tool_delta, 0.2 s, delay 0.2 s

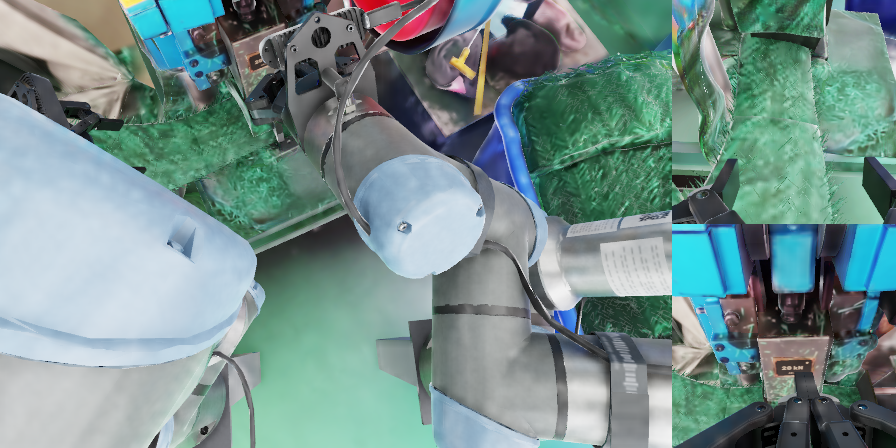R -38 441 301, -36 55 75, 90 0 43, 0. L -286 641 286, 59 74 32, 48 0 -88, 83. Camera 791, 5 97 25, 100 -5 0

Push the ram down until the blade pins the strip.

R494500488500500500501 L500500500500500500499
